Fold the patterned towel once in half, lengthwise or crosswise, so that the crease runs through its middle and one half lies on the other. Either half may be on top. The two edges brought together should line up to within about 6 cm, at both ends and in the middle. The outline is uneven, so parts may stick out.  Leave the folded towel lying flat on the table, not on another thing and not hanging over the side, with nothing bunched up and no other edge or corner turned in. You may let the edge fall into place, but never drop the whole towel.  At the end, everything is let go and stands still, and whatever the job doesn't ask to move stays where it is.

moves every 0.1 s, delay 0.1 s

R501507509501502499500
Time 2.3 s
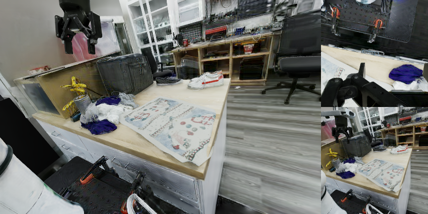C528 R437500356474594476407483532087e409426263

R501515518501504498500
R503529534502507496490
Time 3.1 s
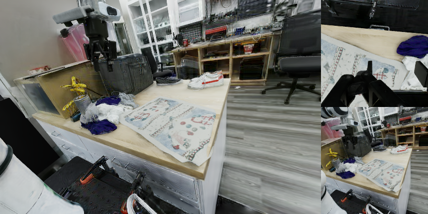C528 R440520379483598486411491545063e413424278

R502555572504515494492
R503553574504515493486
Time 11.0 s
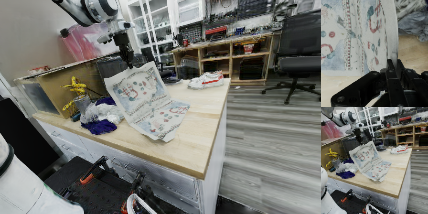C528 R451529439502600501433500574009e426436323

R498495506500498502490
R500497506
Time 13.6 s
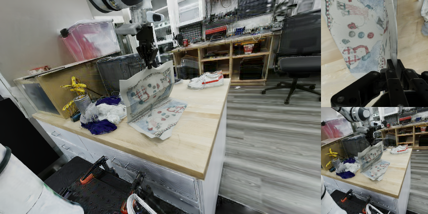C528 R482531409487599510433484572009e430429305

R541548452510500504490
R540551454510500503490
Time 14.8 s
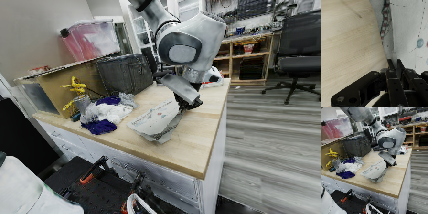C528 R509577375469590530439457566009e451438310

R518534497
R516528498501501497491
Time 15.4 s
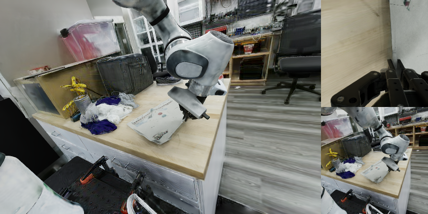C528 R511586373467589532439455565009e457444314

R510506499500501496491
R510506498499501496491
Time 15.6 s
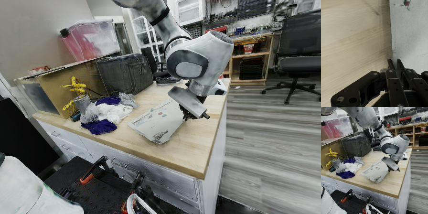C528 R511586374468589532439455565009e457444314

R508506498
R505505498
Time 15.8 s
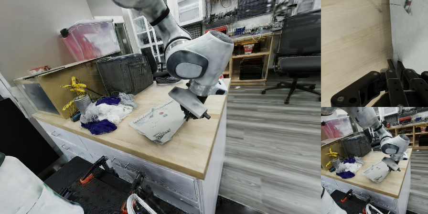C528 R513587374470590532439456566009e457444314

R503503499
R501502500
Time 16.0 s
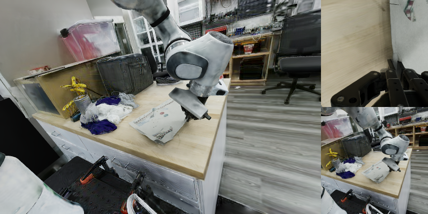C528 R513588373471590532438457566009e458444314

hold
hold
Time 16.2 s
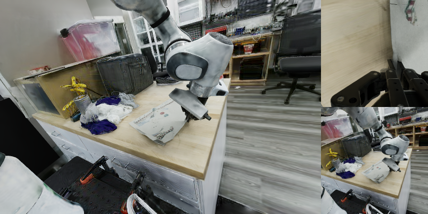C528 R514588373471590531438457566009e458444314

hold
R500499500500500500521
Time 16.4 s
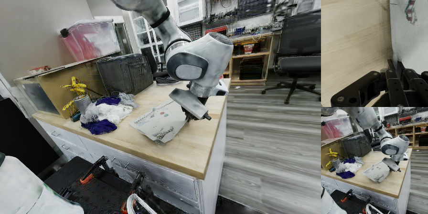C528 R514588373471590531438457566009e458444315

R500498500500500500521
R500498499500500500520
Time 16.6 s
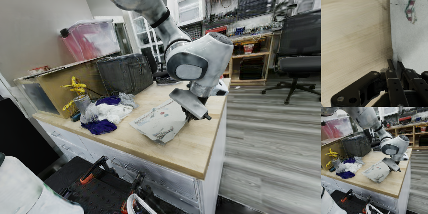C528 R514588373471590531438457566014e458444315

R499498499500500501511
R501492497500500501508
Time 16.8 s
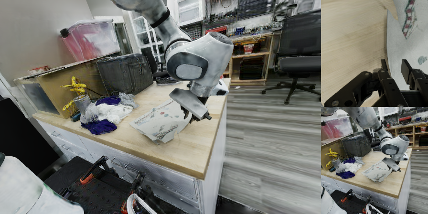C528 R514588374471590531438457566029e458444315

R503486494500500501506
R506473491500500501516
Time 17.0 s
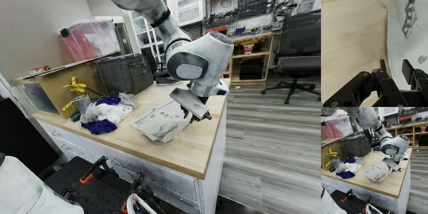C528 R515588374472590532438457566034e458444314

R506461487500499501511
R504444484499499502520
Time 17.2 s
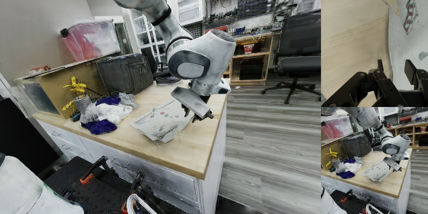C528 R517586373473591532438458566043e458444314

R501432483499499502511
R497429485498500503517
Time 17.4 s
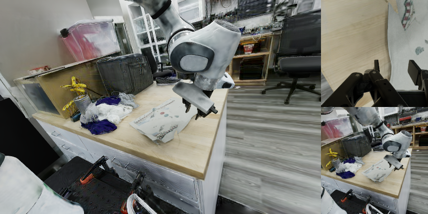C528 R519580372473590533437458565053e456442311

R493431487498501503508
R490444488497501503510
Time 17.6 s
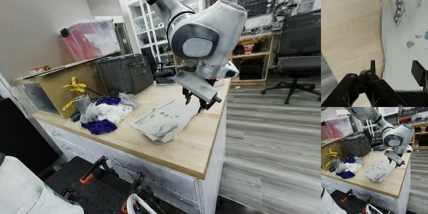C528 R521570372473590533437457564062e453438308

R489457489497501503500
R488474489497501504500
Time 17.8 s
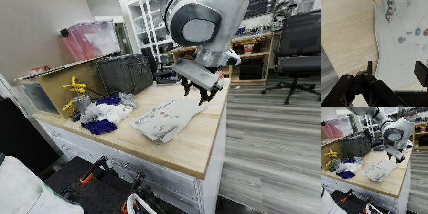C528 R521560371473590534437457564069e449435304

R488486489496501504500
R488494489496500504500
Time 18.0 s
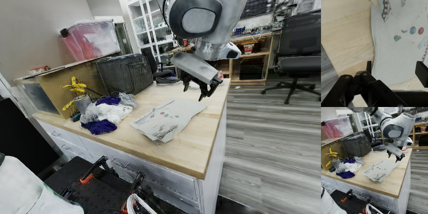C528 R521558371473590534437457564069e448434303

R489496489496500503500
R490496490496500503500
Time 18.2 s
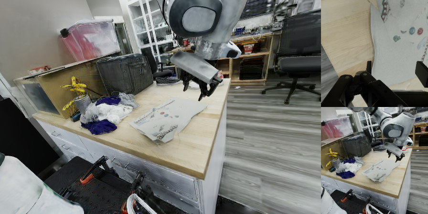C528 R521558371473590534437457564069e448434303

R490496490496501503500
R491495492497501502500
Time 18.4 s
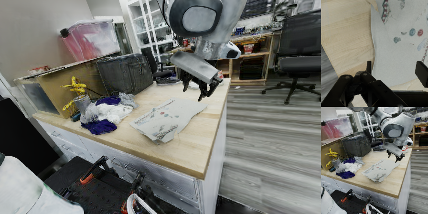C528 R520558370472590533437457565069e448434303

R493495495
R494496497
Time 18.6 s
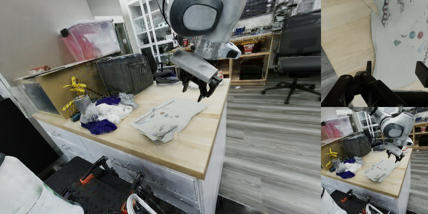C528 R519558369471590532438457566069e447434303

R496497499
R498499499
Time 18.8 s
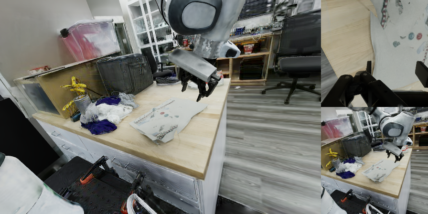C528 R518557369471590531438457566069e446433302

hold
hold
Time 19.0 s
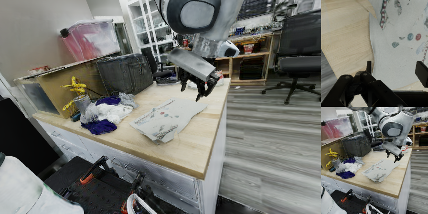C528 R518556369471590531438457566069e446433302

R502502500
R502501501
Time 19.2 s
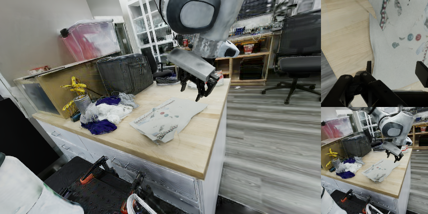C528 R518556368471590531438457566069e446433302

R502501501
R502501501
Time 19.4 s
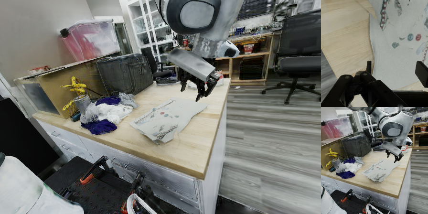C528 R518556368471590531438457566069e446433302

R502501501
R502501501
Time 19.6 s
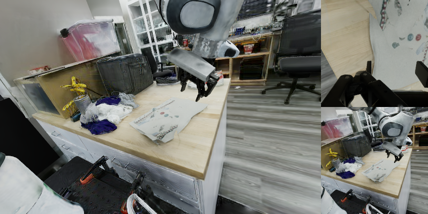C528 R518556368471590531438457566069e446433302

R502501501
R502501501
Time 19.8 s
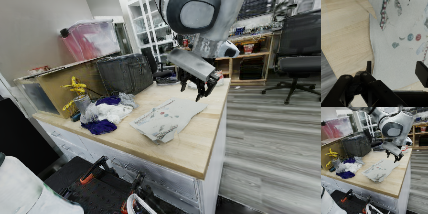C528 R518556368471590531438457566069e446433302

R502501501
R502501501
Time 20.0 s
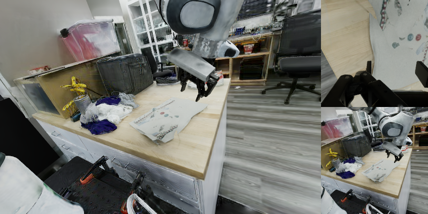C528 R518556368471590531438457566069e446433302

R502501501
R502501501
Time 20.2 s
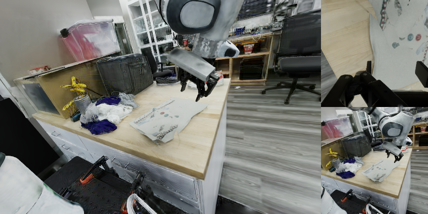C528 R518556368471590531438457566069e446433302

R502501501
R502501501
R502501501
R502501501
R502501501
done
